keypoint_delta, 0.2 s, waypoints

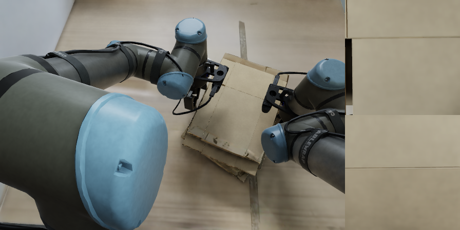R 323 761 315, -4 100 2, 43 0 90, 87. L 83 767 430, 16 99 -7, -43 0 -90, 88. Camera 796, -1 90 43, 100 1 0

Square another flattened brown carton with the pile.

R498499492492501501506501504 L510500501494501502505501496
